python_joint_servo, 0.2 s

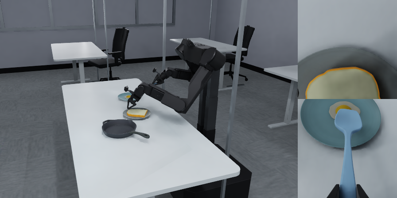R joints 40 15 -20 -140 -14 -17 57, 201 -370 127, 69 -32 -65, -33 -94 11, 16. L joints 34 4 -49 80 18 19 -74, 481 -95 73, 46 -28 -84, -52 -85 0, 99. Camera 971 1696 796, -31 -89 -34, -94 33 0
right.servo_j([0.691, 0.263, -0.356, -2.438, -0.245, -0.290, 0.992])
right.gripper.move(0.016)
left.servo_j([0.588, 0.069, -0.860, 1.404, 0.314, 0.329, -1.287])
left.gripper.move(0.099)

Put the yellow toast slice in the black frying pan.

right.gripper.move(0.000)
left.servo_j([0.595, 0.067, -0.858, 1.390, 0.317, 0.329, -1.294])
left.gripper.move(0.100)
